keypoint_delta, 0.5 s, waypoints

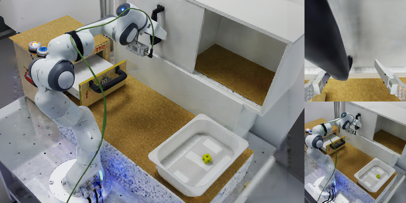R 84 875 1507, 53 66 53, 73 -4 -68, 80. Camera 1264, 4 66 75, 100 -6 0

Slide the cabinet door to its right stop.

R638500381499492504495500513
